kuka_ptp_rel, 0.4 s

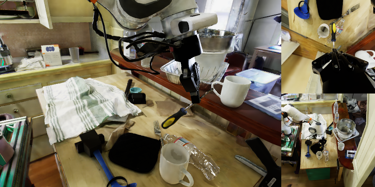R joints -28 8 4 -111 -19 137 39, 597 -301 255, 19 -31 -93, 78 62 -4, 6. Camera 285 -588 467, 40 79 -46, 90 -43 4

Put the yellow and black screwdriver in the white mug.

PTP_REL {A1 -0.68, A2 -0.13, A3 -4.52, A4 -7.39, A5 -17.68, A6 14.41, A7 9.09}
GRIP(0.0)
